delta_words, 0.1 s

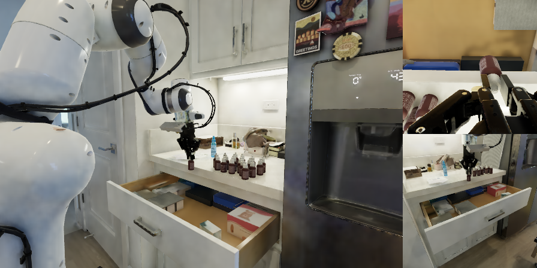R -49 218 954, 12 99 12, -72 1 69, 19. Camera 278, 0 12 99, 100 0 0

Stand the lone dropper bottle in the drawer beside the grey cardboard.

R left 13 down 77 near 26 tipaway 1 tipright 1 close 19
